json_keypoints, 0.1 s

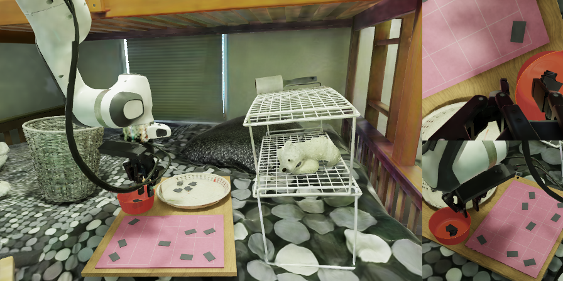R 459 264 94, -1 -1 -100, -51 86 0, 34. Camera 225 -512 488, 50 82 -29, 85 -53 -4
{"arm": {"points": [460.0, 265.4, 213.7, 472.5, 241.2, 93.8, 445.3, 287.5, 93.6]}}

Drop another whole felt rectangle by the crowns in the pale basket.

{"arm": {"points": [406.8, 239.0, 194.6, 422.7, 217.4, 74.6, 398.8, 265.6, 74.8]}}
